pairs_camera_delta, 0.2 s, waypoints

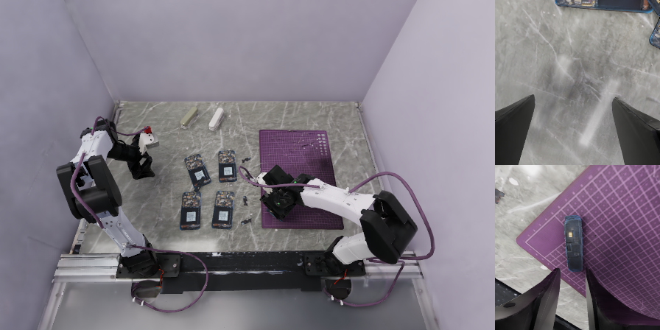R 109 166 965, -25 33 91, 65 -64 41, 28. L -361 -5 1002, 61 14 78, 42 77 -47, 86. Camera 954, 3 -52 -85

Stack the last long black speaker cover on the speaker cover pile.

R: position x=-11 y=-19 z=-19 rotation rx=+0.2 ry=-0.3 rz=+0.0 grip=+20 | L: position x=+0 y=+0 z=+0 rotation rx=+0.1 ry=-0.5 rz=+0.0
